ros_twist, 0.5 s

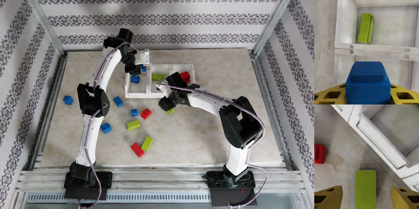R 362 -38 74, 37 35 -86, 72 -69 3, 50. L 511 95 139, 21 -40 -89, -98 -6 -21, 31. Camera -163 -1 960, 49 1 -87, 0 -100 -1

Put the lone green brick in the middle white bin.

right_twist: {linear: {x: 0.000, y: 0.000, z: -0.001}, angular: {x: 0.01, y: 0.00, z: 0.00}}
right_gripper: {position: 0.051}
left_twist: {linear: {x: -0.001, y: -0.001, z: 0.002}, angular: {x: -0.01, y: 0.01, z: 0.01}}
left_gripper: {position: 0.000}
